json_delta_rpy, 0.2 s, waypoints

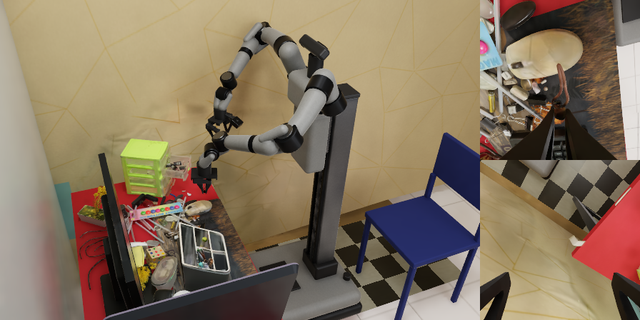R 300 -232 190, -1 1 -100, 82 57 0, 89. L 465 49 122, 3 -2 -100, -96 29 -3, 9. Camera 845 1494 1289, -29 -77 -56, -94 35 0

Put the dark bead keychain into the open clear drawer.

{"right": {"position": {"x": -0.2, "y": 0.1, "z": 0.2}, "rotation": {"roll": -0.1, "pitch": 0.0, "yaw": 0.1}, "grip": 1.00}, "left": {"position": {"x": 11.2, "y": -22.2, "z": 15.0}, "rotation": {"roll": 0.7, "pitch": -1.0, "yaw": -1.2}, "grip": 0.02}}
